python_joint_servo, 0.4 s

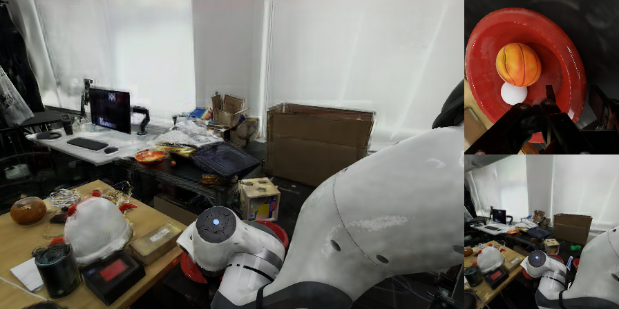R joints 64 82 -37 -83 30 161 -31, 641 305 62, 39 -24 -89, -76 46 -45, 40. Camera 252 576 620, 70 -61 -37, -66 -75 1
arm.servo_j([1.110, 1.434, -0.651, -1.445, 0.515, 2.813, -0.538])
arm.gripper.move(0.040)

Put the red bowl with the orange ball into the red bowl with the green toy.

arm.servo_j([1.106, 1.461, -0.648, -1.426, 0.485, 2.834, -0.504])
arm.gripper.move(0.000)
